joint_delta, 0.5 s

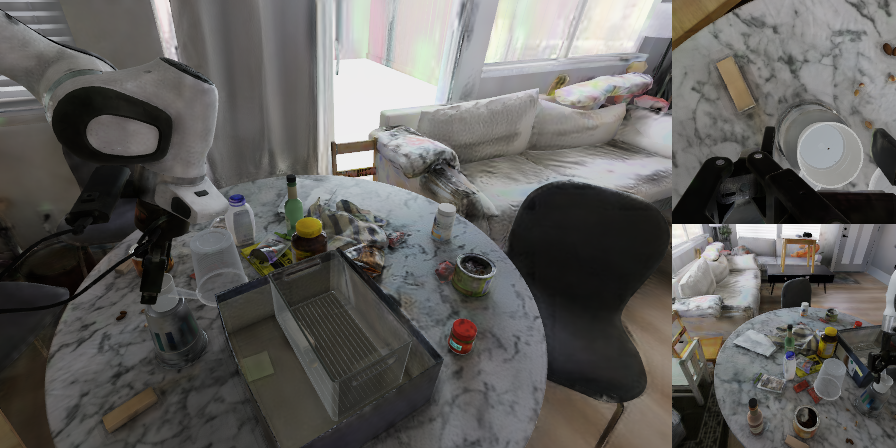R joints -20 -2 10 -138 9 116 22, 387 -38 171, -33 19 -93, 61 79 -5, 72. Camera 222 -515 583, 68 46 -57, 57 -82 1

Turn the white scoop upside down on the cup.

R550606537683355278476500
